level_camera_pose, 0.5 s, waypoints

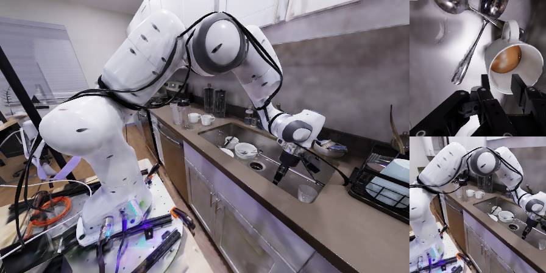R 337 481 455, -22 97 -6, -67 -20 -72, 32. Camera 412, -1 45 89, 100 1 0
R584620364478597494433480428032

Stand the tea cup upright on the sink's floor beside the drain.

R583638363477597497421480442032
